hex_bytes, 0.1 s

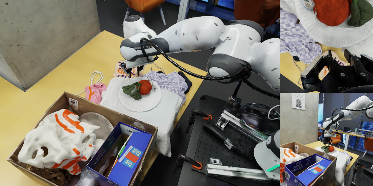R -32 835 805, 0 100 -3, -95 -1 -31, 44. Camera 1010, 0 78 63, 100 0 0

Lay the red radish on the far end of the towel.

84A80280A80C8078057FA
